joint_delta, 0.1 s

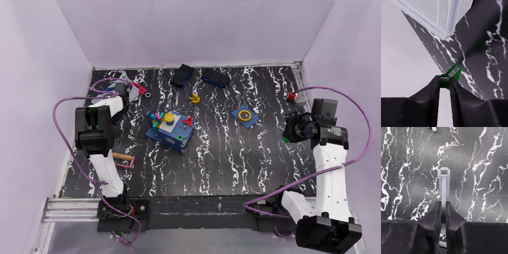R joints -13 54 58 -57 -18 -22, 228 -315 205, 62 17 -77, 26 -97 0, 5. L joints 3 114 73 -33 -40 37, 369 445 54, 17 65 -74, -41 -64 -65, 11. Camera -178 29 962, 50 1 -87, -1 -100 -1

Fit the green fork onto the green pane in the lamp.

R500500500500500500495 L501485518480495497489
